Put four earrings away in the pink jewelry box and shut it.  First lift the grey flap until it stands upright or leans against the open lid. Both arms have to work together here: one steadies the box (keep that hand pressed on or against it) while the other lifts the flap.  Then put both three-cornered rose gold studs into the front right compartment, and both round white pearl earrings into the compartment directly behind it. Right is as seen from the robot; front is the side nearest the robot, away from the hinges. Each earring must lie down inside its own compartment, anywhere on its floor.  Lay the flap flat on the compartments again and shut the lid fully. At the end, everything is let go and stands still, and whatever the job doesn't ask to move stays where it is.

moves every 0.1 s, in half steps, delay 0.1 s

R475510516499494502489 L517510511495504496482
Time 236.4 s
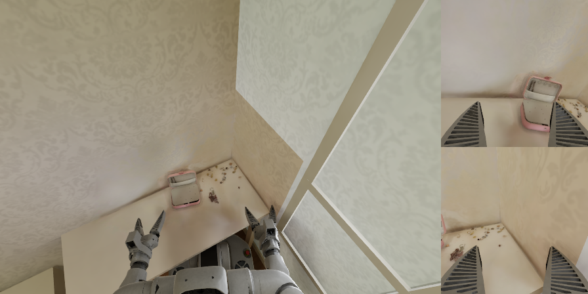C551 R544762367493535593600502507118e535724205 L414759356494534594594471517119e440722194

R450518530498488506489 L535518520492506493482
R438520538500484506494 L543518527493508491493e452552524
R457510528500488504500 L531510520497506492500e445534515
R455510528500488506488 L533512519494508493482
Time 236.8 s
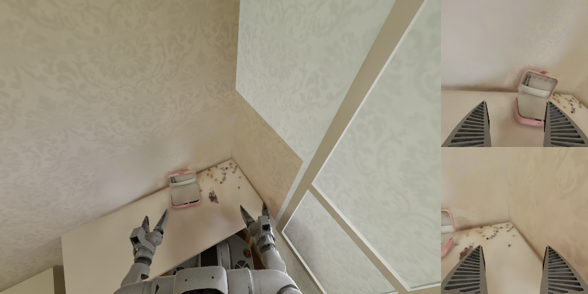C551 R535766373484536592599505515107e537732210 L421762360499539592593467515100e436729198

R444516534497486507488 L541522522490510492482
R437520540497484507495 L545518528493510491493e471558547
R456510530500488504500 L528508522496506494500e467536530
R457510528500488504487 L529514520495506496483
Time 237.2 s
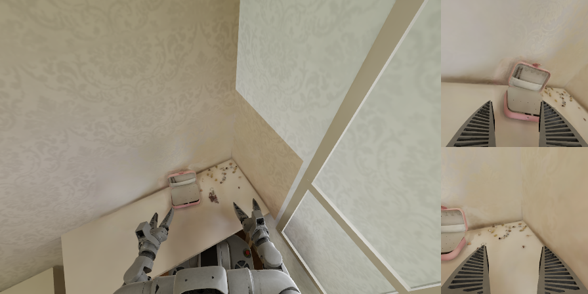C551 R525770379474537589597509524094e540741219 L428766364507544590592462512082e431738206

R442516533500486506487 L539520521492508493482
R436518539499484508495 L548522527491510490492
R457510528500488506500 L528512522494506493500e482536542
R457510528500490504488 L528512522494506493483e478530541
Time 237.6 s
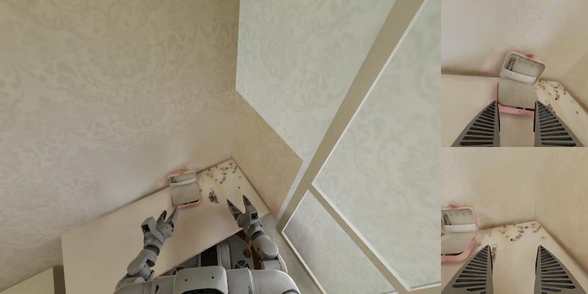C551 R515773385465536586594513533081e542749228 L436770368514548587590457509063e429747215

R445518532498486506488 L536520523492508493483
R438518538497484507495 L541520527493508491493
R457508528500488504500 L529512520496506494500
R457510528500488504488 L533512519494506493482e485524544
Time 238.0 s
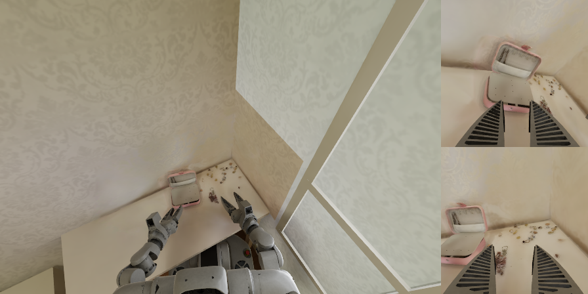C551 R505777391456536582590517541068e543755238 L442774372520551583588454507045e428753225

R442516533500486506488 L543518523491508490482e487528555
R437516540499484508495 L539524528490508492493
R457508528498490506500 L526514521496506494500
R459508529499490504489 L533510521497506492483e494514538
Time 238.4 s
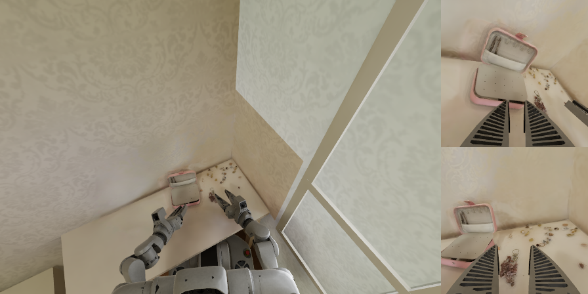C551 R495781397447535577585521548055e543759248 L449778376527555579586449506026e427758235

R445516532500486506489 L543516523493508491483
R438518538500484506494 L543520527491510490494
R459506529500490504500 L529512520494506493500e473510537
R461504530500492504494 L514520520496504499493
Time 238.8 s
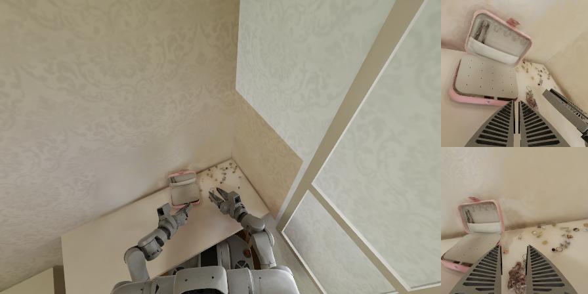C551 R485785403440534572580524555044e543762257 L457781380534557575583444505008e426761243

R451512528500492504494 L515524523497504497492
R454510530500492504500 L515524523497504497500
R470504523501494503500 L508516518e454498512
R473504520 L501514515e441492503
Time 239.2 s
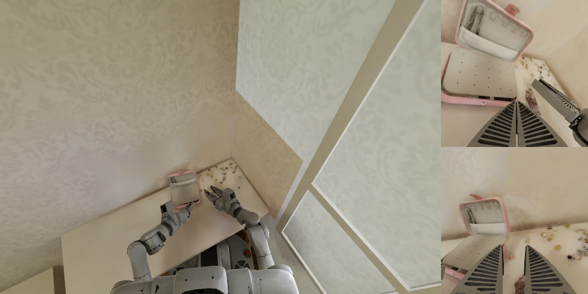C551 R476788407435533568576527559038e541763265 L460786384537557573582443503000e419761247

R475506516 L494518510
R481506516 L498518506
R484504513 L498516506e457490501
R488502510 L496512505e451488500
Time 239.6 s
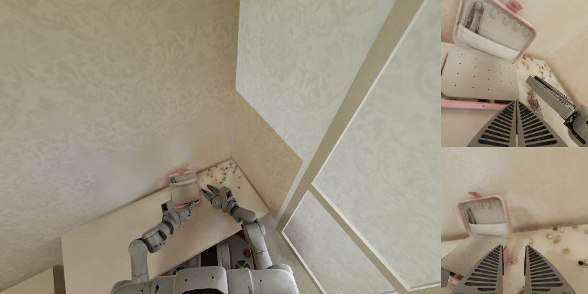C551 R473790409435533568576527559038e539763267 L460788386538557573582442503000e413760247

R490502509 L492512503
R490502509 L499510502
R490502509 L503508503
R491500507 L498508506e471490504
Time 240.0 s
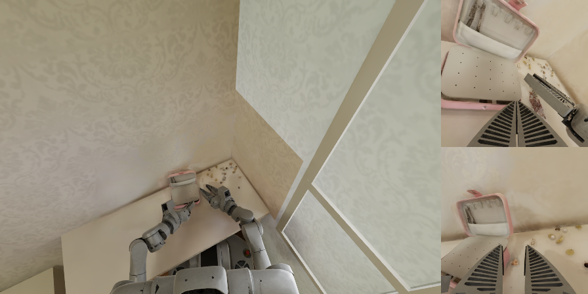C551 R471791411435533568576527559038e538763268 L459789386538558573582443503000e407758247

R491500507 L496508505e466490504
R493500506 L495506502
R498498506
R499496504 L504500500
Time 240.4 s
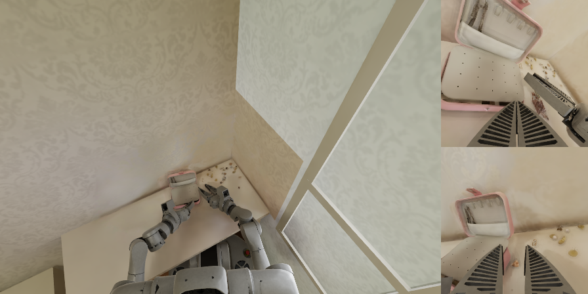C551 R470792411435533568576527559038e538763269 L458790387537558573582443503000e404758248

R499496502
hold
R499496502
hold
R498502499 L500510500
R496508499 L500518500
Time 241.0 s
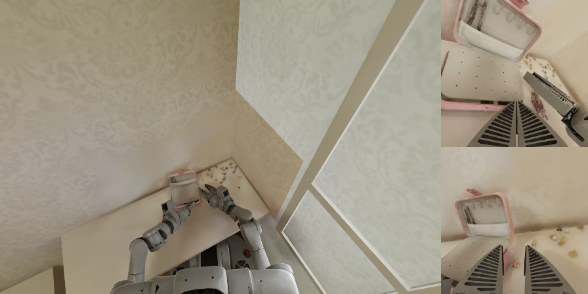C551 R470791411435533568576526560038e538763269 L459791387538557573582442503000e404757248

R499510497 L496518499
R497512497 L496514499
R495514496 L496512500
R495514496 L496510500
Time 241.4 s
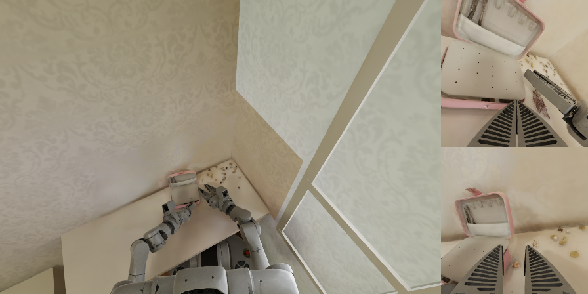C551 R469792411435532569576526560038e537763269 L459793387538557573582442503000e403757247

R497512497 L498508499
R497512497 L498510499
R499512497 L496510499
R499510497 L496510500
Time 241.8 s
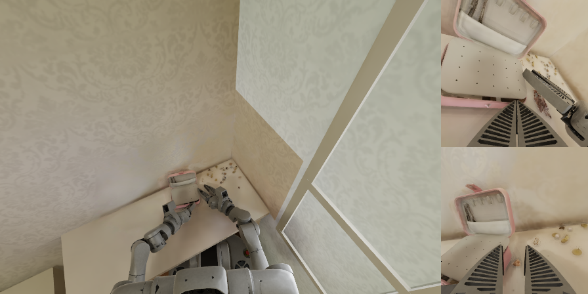C551 R468794411435532569576526560038e537763269 L459794387538557573582442503000e403757247

R497508497 L496508500
R496506494 L496510499
R495506496 L496510499
R493504495 L496512499
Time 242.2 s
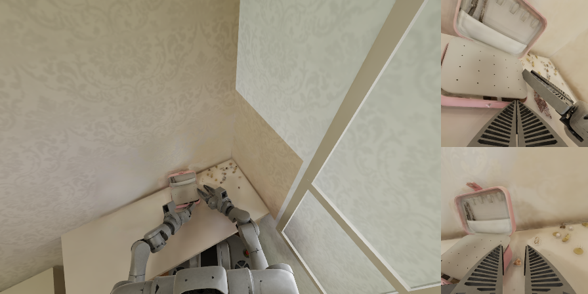C551 R467794411435532569576526560038e537763269 L460795387538557573581442503000e403757246

R495504496 L494512498
R496504494 L495512496
R496504494 L495512496
R498504495 L495512496
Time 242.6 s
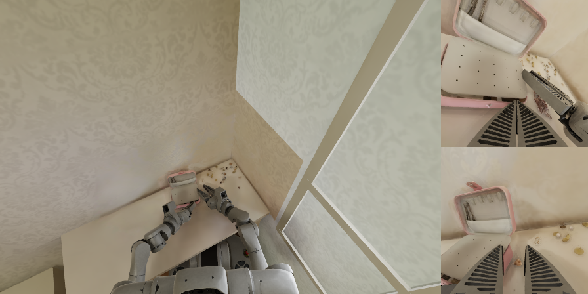C551 R467794411435533569576526559038e535763268 L460795387538557573581442503000e403757246

R498504495 L495512496
R496504494 L495512496
R498504495 L495512496
R497504497 L495512496
R497502497 L495512496
R497502497 L495512496
R497502497 L495512496
R497502497 L495512496
R497502497 L495512496
R497502497 L495512496
R497502497 L495512496
R497502497 L495512496
R498502495488504510500 L495512496
R498502495477510521500 L495512496
R498502495473512526500 L495512496
R498498495473514526500 L495512496
R496496494473514526500 L495512496
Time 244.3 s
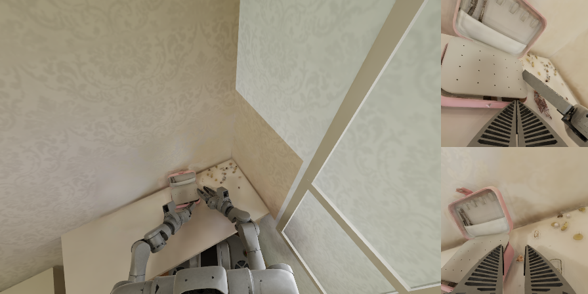C551 R468796410436535568575547547037e529762269 L460795387538557573581442503000e403757246

R495494496473514526500 L495512496
R493494495475512527500 L495512496
R493492495475512527500 L495512496
R491488495477514527500 L495512496
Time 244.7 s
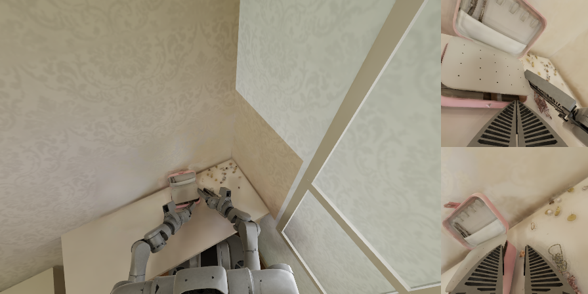C551 R468796409436536568568567528037e520760269 L460795387538557573581442503000e403757246

R491484496480516529500e476490491 L495512496
R493490495489510517500e505502487 L495512496e503500499
R501504496e520506493 L496510494e503500499
R499496497496508511500 L496510494
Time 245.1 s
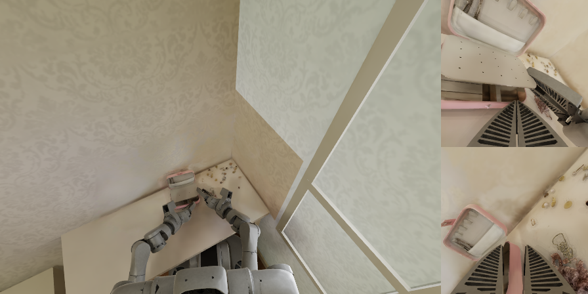C551 R467794408437534569561577518037e517758268 L459795388538556573581442503000e403757246

R498496499496508511500e504500484 L496512494e501500498
R498498499498504506500e517506489 L496512494e501500498
R497496497496508511500 L496510494
R499496497496508511500e504500484 L496510494e501500498
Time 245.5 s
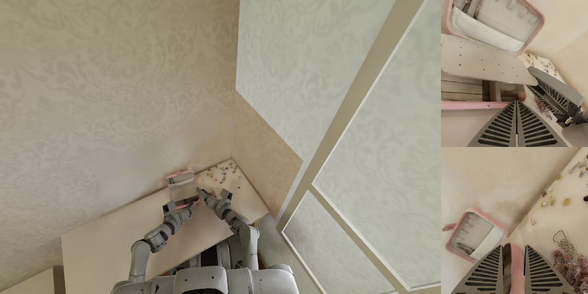C551 R466793408438532572556582513037e518759266 L459795388538556573581442503000e403757246

R499498497497504507500e519506490 L496512494e501500498
R498492499499510508500 L496512494
R498494499500510506500e506498479 L496510494e501500498
R496488499498514510500e501496470 L496510494
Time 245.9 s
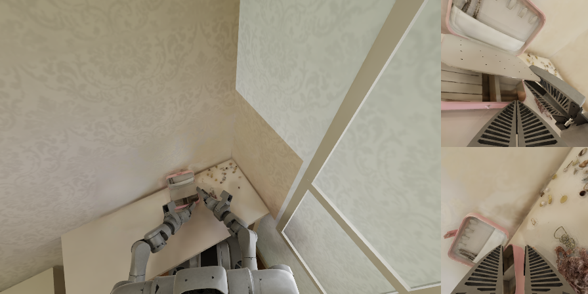C551 R466792408441529575552585508037e519758262 L459795388538556573581442503000e403757246

R498492499499510508500e510500480 L496512494e501500498
R497488503503514508500 L498510495
R499492504506510502500e510498480 L498510495e503500499
R500488504507514505500 L498510495
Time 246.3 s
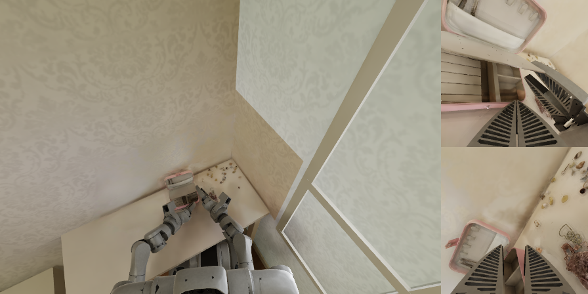C551 R463789407445524580548588507037e519757257 L459795387538557573581442503000e403757246

R513496509504512501500e512500485 L497508497e501500498
R508494514505516498500 L497506497
R513496516506512496500e514502492 L497506497e501500498
R511490517507516498500e505500491 L497506497
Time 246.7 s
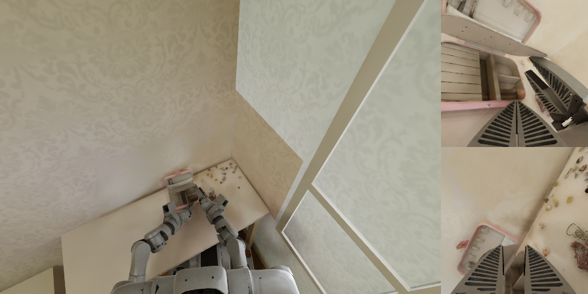C551 R462787409451520585547588506037e520757254 L459795387538557573581442503000e403757246

R513488527509518493500 L497506497
R511490521507512494500e507504505 L497506497e501500498
R510488523507510494500 L497506497
R510488530508508490500 L497506497
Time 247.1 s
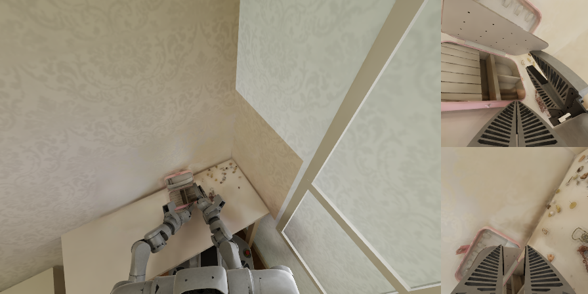C551 R462785412459518589551586507037e520757254 L459795387538557573581442503000e403757246

R509488531508506490500 L497506497
R511490528507504492500e513510522 L497506497
R508492523507504494500e518510520 L497506497
R511496521504502495500 L497506497
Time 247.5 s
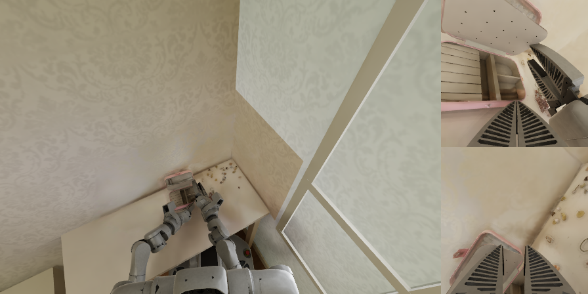C551 R462784415461516591556582510037e521758257 L459795387538557573581442503000e403757246

R509496521 L497506497
R509496521501502496500 L497506497
R510500519 L497506497
R509500516501502496500 L497506497
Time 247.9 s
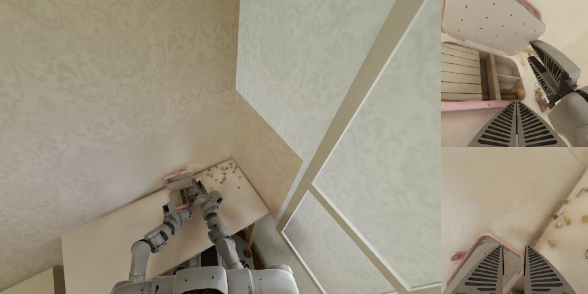C551 R461784418461515591557581511037e522759259 L459795387538557573581442503000e403757246

R510498512 L497506497
R511496511e510504508 L497506497
R512498509e510504506 L497506497
R512496509 L497506497
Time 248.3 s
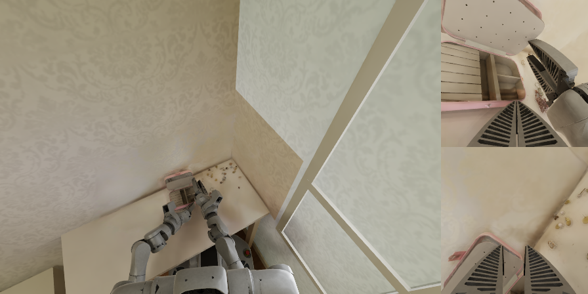C551 R461784418461515591558581511037e523759260 L459795387538557573581442503000e403757246

R512498509 L497506497
R510496508 L497506497
R509498505 L497506497
R507498503 L497506497
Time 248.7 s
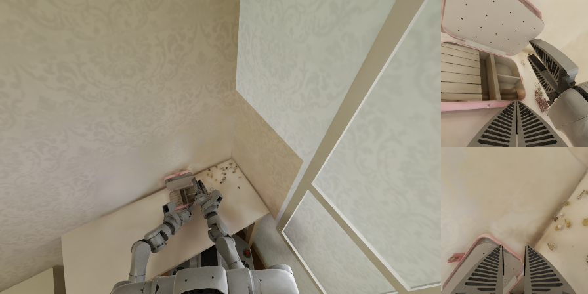C551 R462784419461515591558581511037e523760260 L459795387538557573581442503000e403757246

R506498502 L497506497
R504500501 L497506497
L497506497
L497506497
